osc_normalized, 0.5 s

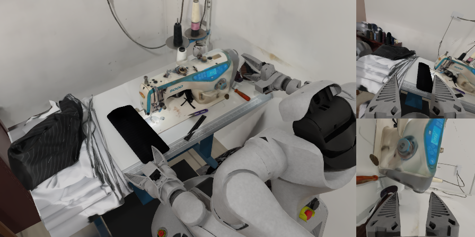R 558 -449 161, 99 0 -17, 16 17 97, 107. L 352 261 178, 93 0 -37, 12 -94 31, 119. Camera -185 477 1000, 56 -39 -73, -58 -81 -1

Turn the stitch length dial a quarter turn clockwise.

[-0.311, 0.207, -0.186, -0.278, -0.106, 0.028, -0.61, 0.000, 0.000, 0.000, 0.000, 0.000, 0.000, -0.98]
